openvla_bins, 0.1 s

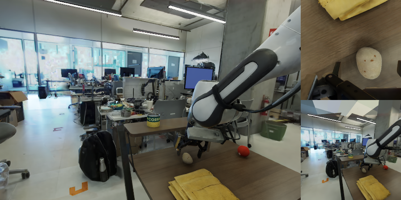R 169 252 652, -14 94 31, -99 -13 -5, 89. Camera 385, 4 -98 -18

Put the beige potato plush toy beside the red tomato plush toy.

128 128 128 128 128 128 255
